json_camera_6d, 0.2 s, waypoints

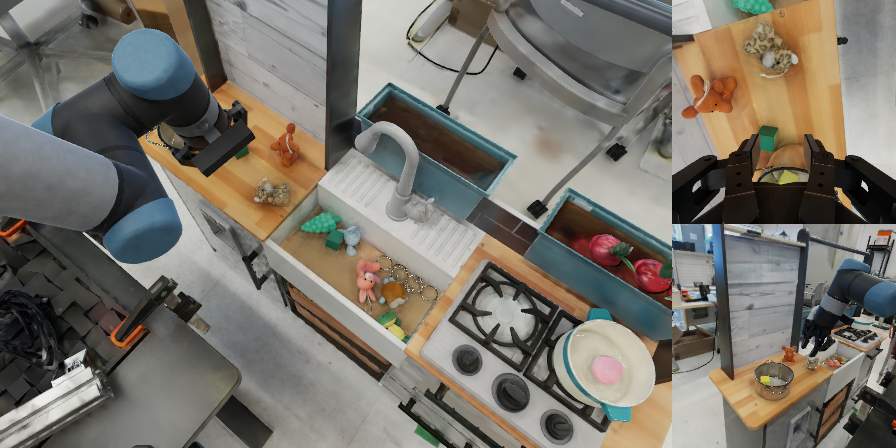R -197 -132 757, 3 16 99, -76 65 -9, 40. Camera 741, 1 -45 -89
{"arm": {"position": [-0.197, -0.132, 0.757], "rotation": [0.655, 0.743, -0.138, -0.756, 0.649, -0.086], "gripper": 0.040}}

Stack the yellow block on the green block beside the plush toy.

{"arm": {"position": [-0.248, -0.176, 0.768], "rotation": [0.486, 0.866, -0.120, -0.873, 0.486, -0.027], "gripper": 0.041}}
